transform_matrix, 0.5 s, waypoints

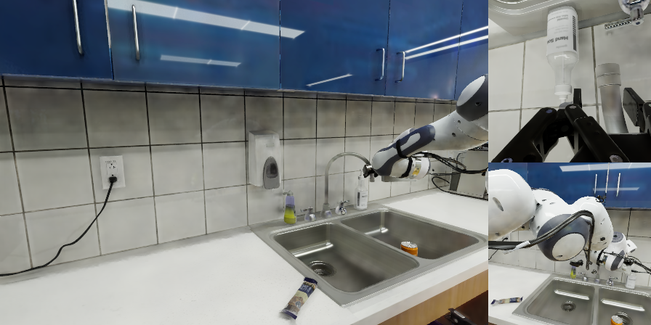R 756 -520 225, 77 -27 -58, 33 94 0, 45. Camera -45 467 450, 92 -38 -13, -39 -92 -3
matrix: -0.546 0.329 0.771 0.756 0.188 0.944 -0.269 -0.520 -0.816 -0.002 -0.577 0.225; gripper: 0.045

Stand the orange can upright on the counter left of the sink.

matrix: -0.599 0.412 0.687 0.670 0.281 0.911 -0.302 -0.499 -0.750 0.012 -0.661 0.209; gripper: 0.087
